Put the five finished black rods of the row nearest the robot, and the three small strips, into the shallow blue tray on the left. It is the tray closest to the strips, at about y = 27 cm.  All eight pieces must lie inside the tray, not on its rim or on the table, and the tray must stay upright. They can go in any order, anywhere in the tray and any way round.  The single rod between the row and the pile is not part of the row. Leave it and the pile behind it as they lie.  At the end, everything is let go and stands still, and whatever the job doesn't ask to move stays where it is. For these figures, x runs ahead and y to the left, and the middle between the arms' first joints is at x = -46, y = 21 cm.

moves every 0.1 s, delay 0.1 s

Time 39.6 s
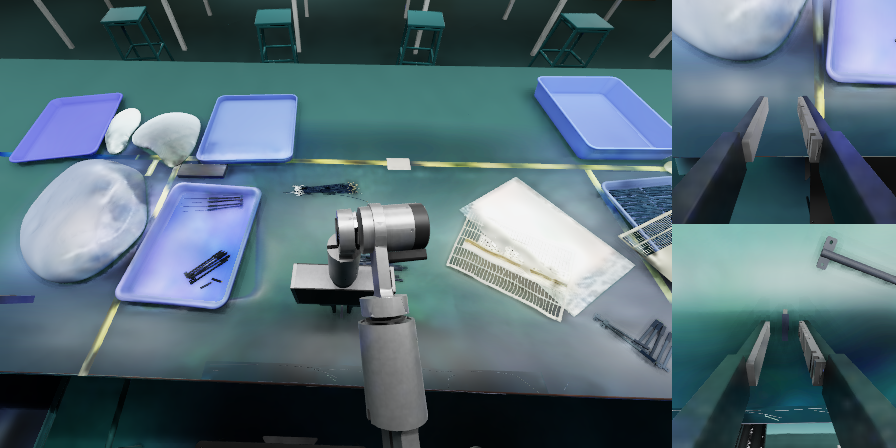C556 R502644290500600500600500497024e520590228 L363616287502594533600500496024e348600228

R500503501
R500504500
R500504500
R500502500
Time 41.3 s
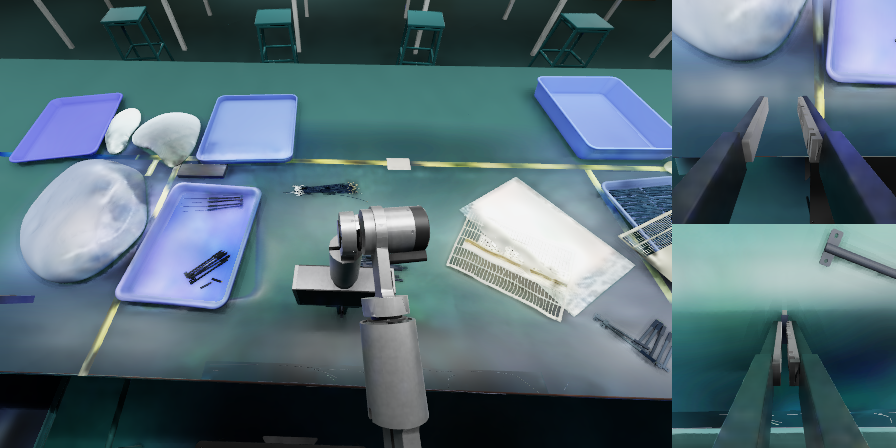C556 R502646290500600500600500497004e521591228 L363616287502594533600500496024e348600228

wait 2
R500497500
R501493500
R500489500
R500486500
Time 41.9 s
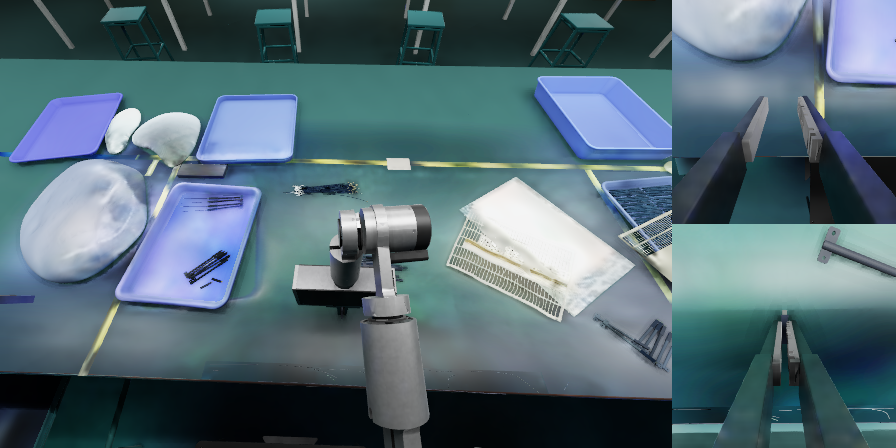C556 R503644290500600499600500497004e521590228 L363616287502594533600500496024e348600228

R500491500
R500498501
hold
hold
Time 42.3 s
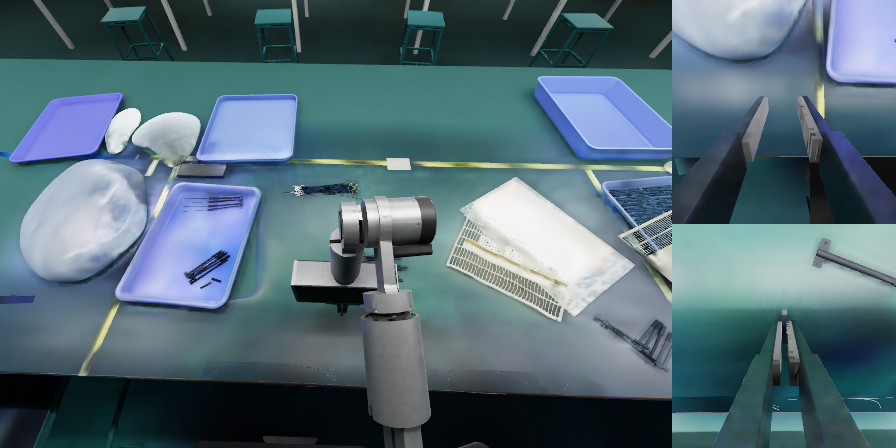C556 R503641290500600499600500497004e520589229 L363616287502594533600500496024e348600228

hold
R494498500501498501496
R488497502502496502496
R474494504504492503496
R461491506506488505496
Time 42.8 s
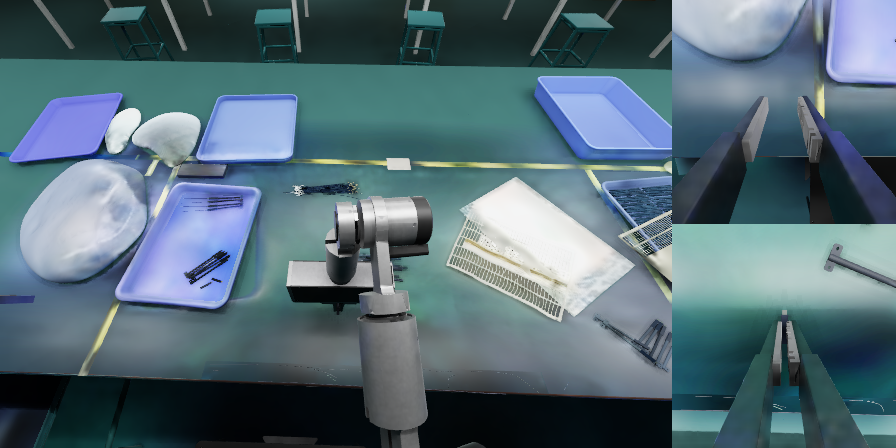C556 R499640291498600502600502501004e519589229 L363616287502594533600500496024e348600228

R450490508508485506496
R444489509510483506496
R441491509511482506496
R441494509511482506496
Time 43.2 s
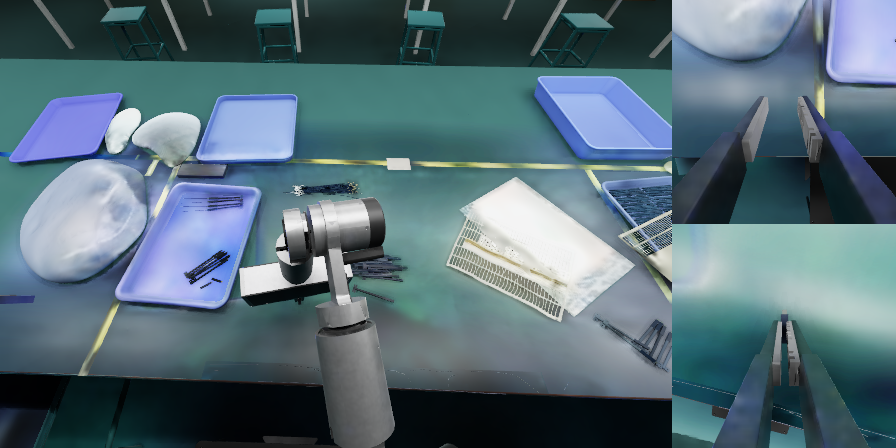C556 R474636296486598515595509529004e512586226 L363616287502594533600500496024e348600228

R441496509511483505496
R441498509512483504496
R442499509513483504496
R443500508513484503496
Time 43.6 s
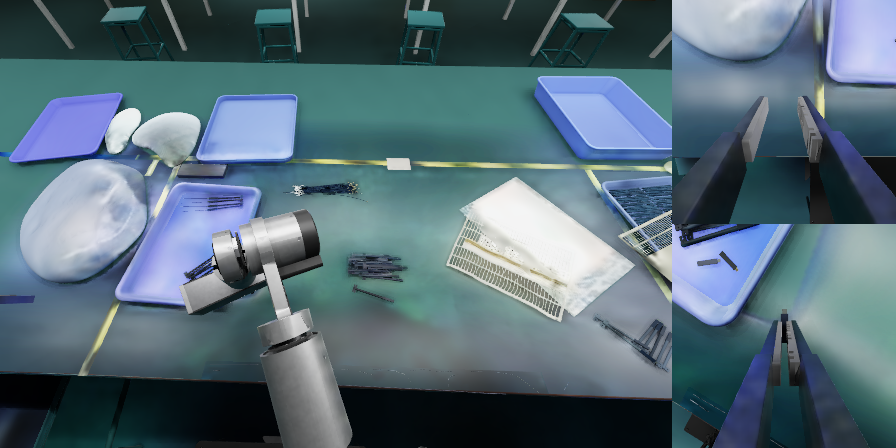C556 R452635300476594526585507552004e507584224 L363616287502594533600500496024e348600228

R453504507511487502496e496494502
R462510505509490502496e499496504
R478514504505494501496
R490516502502498500496
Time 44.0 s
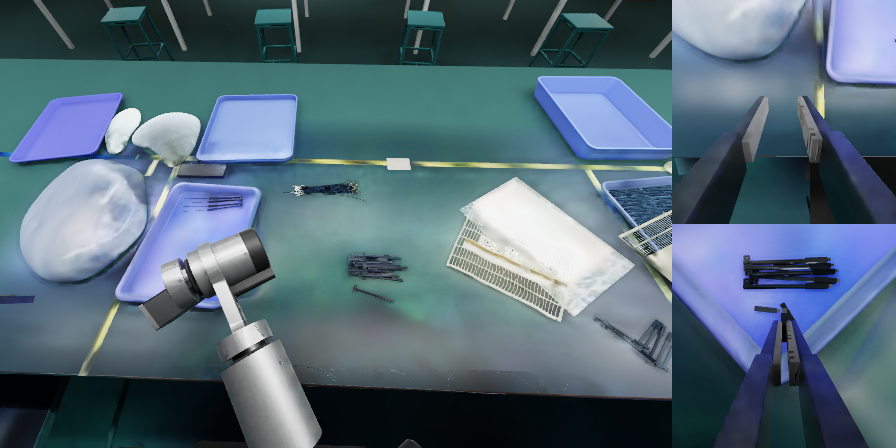C556 R432639303468588535574500568004e504582224 L363616287502594533600500496024e348600228

R497512501501499500516
R500508500500500500516
R500504500500500500510
hold
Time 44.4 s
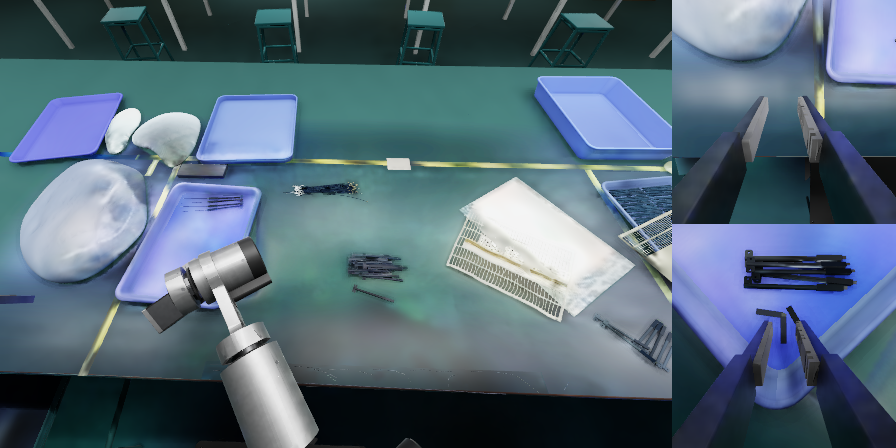C556 R431642304467588536573499568019e504582224 L363616287502594533600500496024e348600228

hold
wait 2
R500495500500500500510
R500491499500500500510
R504480495
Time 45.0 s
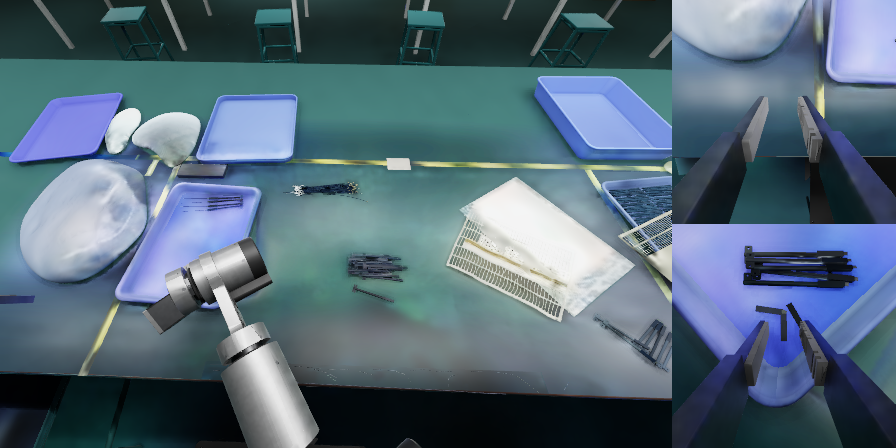C556 R431641303468588535573500568027e504582224 L363616287502594533600500496024e348600228

R509470491
R513467487
R517468482
R514477486e509509499
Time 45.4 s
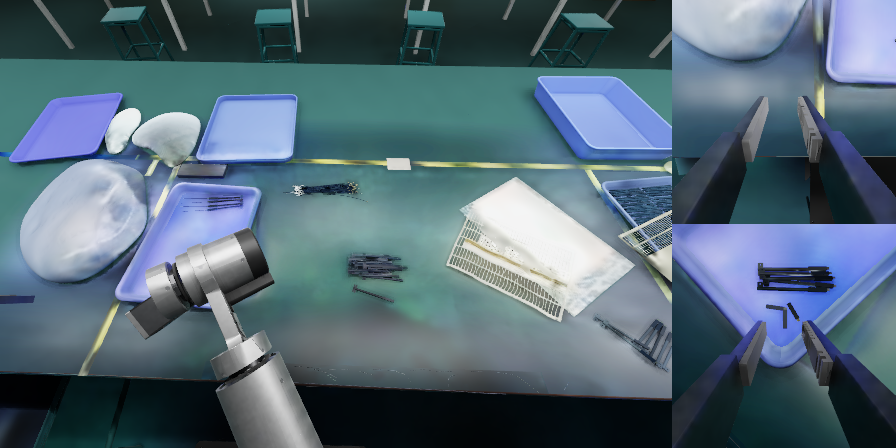C556 R436627297467588535573500568029e505585222 L363616287502594533600500496024e348600228

R509488491e510506504
R505495497
hold
hold
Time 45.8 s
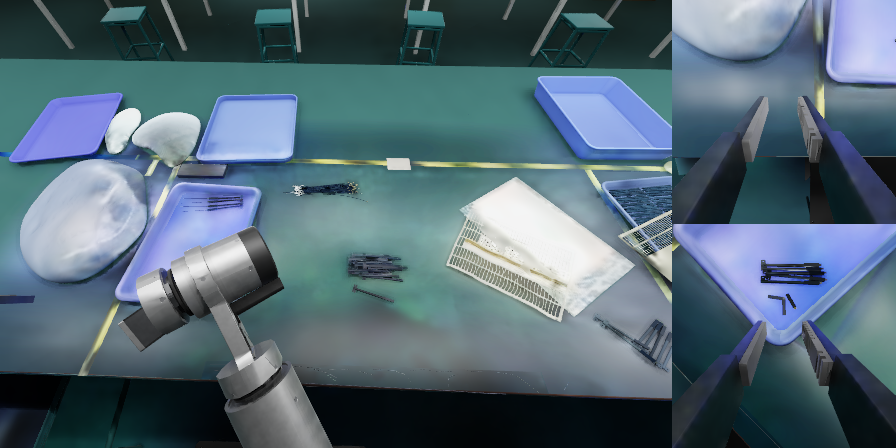C556 R439623295467588536573499569029e507587222 L363616287502594533600500496024e348600228

hold
hold
hold
hold
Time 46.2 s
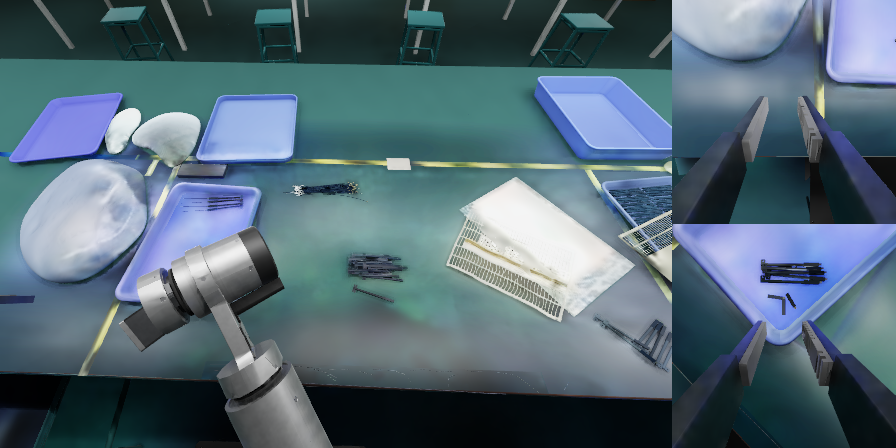C556 R439623295467588535573499569029e507587222 L363616287502594533600500496024e348600228

hold
hold
hold
hold
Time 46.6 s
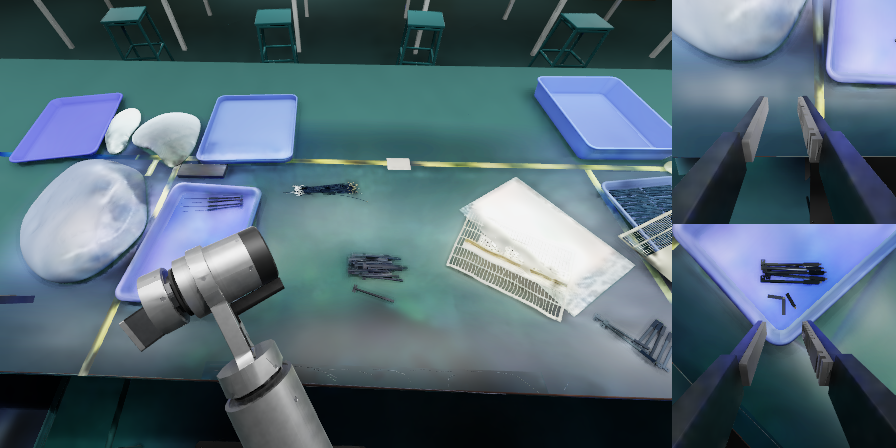C556 R439623295467588535573499569029e507587222 L363616287502594533600500496024e348600228

hold
hold
hold
hold
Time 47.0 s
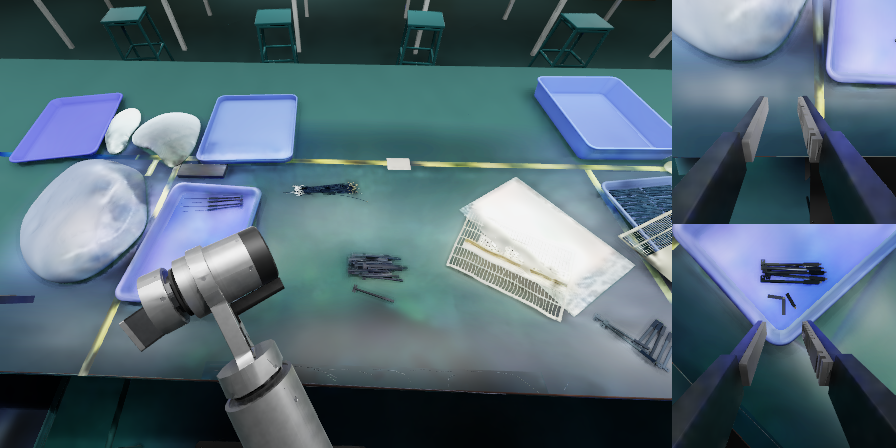C556 R439623295467588535573499569029e507587222 L363616287502594533600500496024e348600228

done
